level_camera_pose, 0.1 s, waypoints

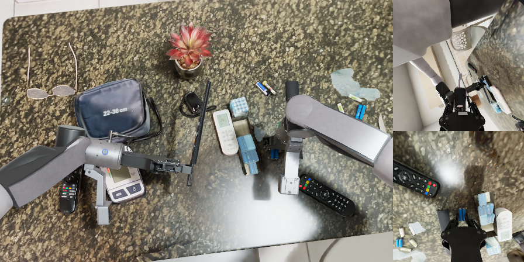R 214 970 223, 0 100 0, -100 0 9, 20. L -27 798 138, 98 10 -15, -4 93 36, 38. Camera 986, 0 96 27, 100 0 0
R553743306500600500400500509020 L493699285598510485496593536038

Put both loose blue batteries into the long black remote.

R554735306499600500400499508000 L493699285598510485496593535000
